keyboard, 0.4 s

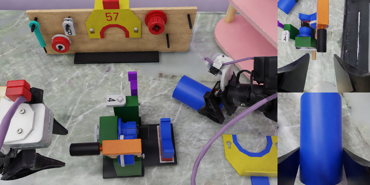R 190 658 364, -67 59 45, 56 0 83, 76. L -127 396 138, 82 57 9, 4 9 -99, 49. Camera 706, -1 86 51, 100 1 0

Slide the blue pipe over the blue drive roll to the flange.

R> a1 r21 x12 L> x1
